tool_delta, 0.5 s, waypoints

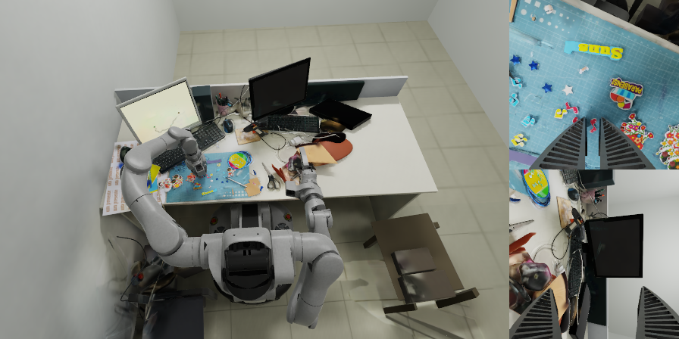R 191 1023 636, -6 33 94, -3 -94 33, 119. L -313 1292 711, 1 100 0, -89 1 -45, 18. Camera 1308, -1 87 50, 100 2 0

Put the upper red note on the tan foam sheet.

R500500500500500500499 L499500503500500499488
